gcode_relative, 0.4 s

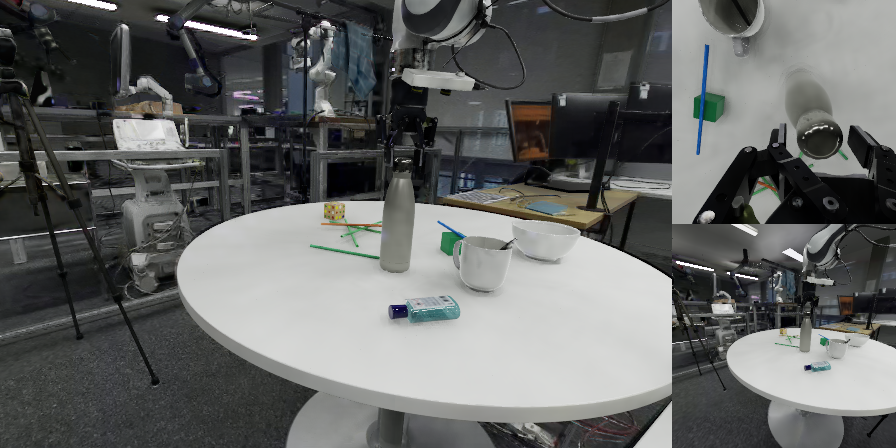R 635 106 241, -1 0 -100, 19 98 0, 64. Camera 84 629 307, 81 -52 -26, -54 -84 3

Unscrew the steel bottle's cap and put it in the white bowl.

G91 G1 X0.0 Y0.0 Z0.0 A0.0 B0.0 C0.0 S3.7
